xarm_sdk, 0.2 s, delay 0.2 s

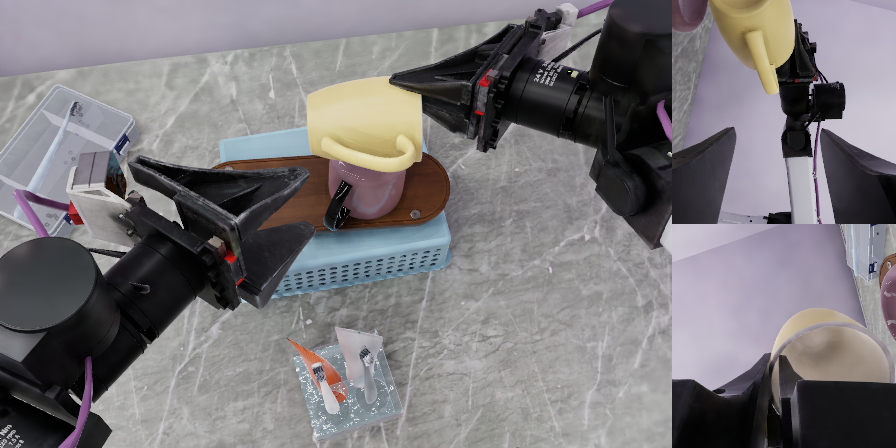R 441 -95 309, 61 76 -23, -32 -3 -95, 7. L 326 25 328, 71 -68 -20, 26 -2 97, 66. Camera 134 15 743, 38 -6 -92, -14 -99 0
right.set_servo_cartesian([441.5, -95.2, 309.4, -103.5, 12.8, -42.2])
right.set_gripper_position(64)
left.set_servo_cartesian([325.9, 24.7, 328.4, 101.7, 9.4, 48.1])
left.set_gripper_position(631)

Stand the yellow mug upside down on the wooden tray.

right.set_servo_cartesian([437.1, -81.0, 330.9, -99.2, 12.2, -39.9])
right.set_gripper_position(0)
left.set_servo_cartesian([325.9, 24.8, 328.4, 101.7, 9.4, 48.2])
left.set_gripper_position(635)
